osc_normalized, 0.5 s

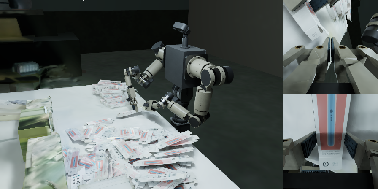R 347 -109 39, -13 38 -92, 2 -92 -39, 49. L 269 -96 69, 2 -92 -38, -37 -36 85, 1. Camera 944 1677 861, -32 -88 -34, -94 34 0

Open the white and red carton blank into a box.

[-0.001, 0.003, 0.001, 0.000, 0.000, 0.000, 0.11, 0.020, 0.004, -0.006, 0.008, -0.490, -0.206, 1.00]
